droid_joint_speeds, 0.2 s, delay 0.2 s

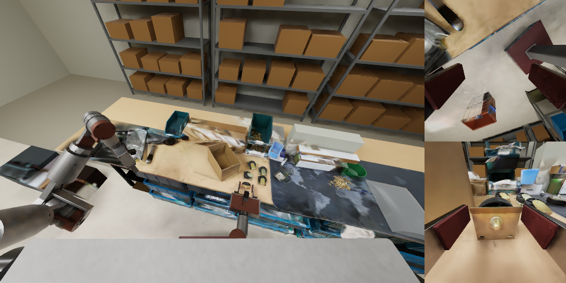R joints 100 -91 -144 -65 -85 66 108, 430 -203 36, 96 -25 -9, -25 -97 0, 67. L joints -116 -71 119 -111 -36 121 2, 465 409 199, -1 -4 -100, -69 -72 4, 84. Torso joints 364. Base. Camera 63 0 830, 67 -1 -74, 0 -100 1

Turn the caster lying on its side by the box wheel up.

[-0.25, 0.04, 0.59, -0.77, 0.89, -0.46, -1.20, 0.20, 0.00, 0.00, 0.00, 0.00, 0.00, 0.00, 0.00, 0.00, 0.000, 0.000, 0.000, 0.00]
